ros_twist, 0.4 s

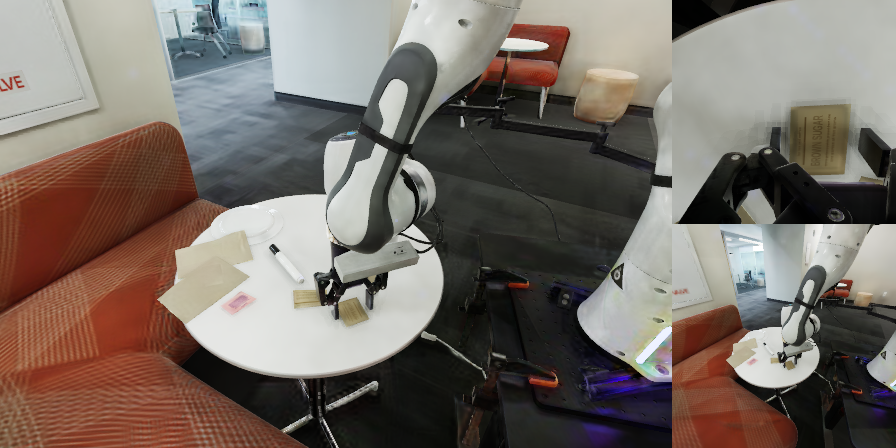R 446 -11 12, -6 10 -99, 84 54 0, 65. Camera 375 496 566, 17 -81 -57, -98 -21 1

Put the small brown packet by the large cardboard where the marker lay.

twist: {linear: {x: -0.001, y: 0.001, z: 0.146}, angular: {x: 0.00, y: 0.00, z: 0.00}}
gripper: {position: 0.064}
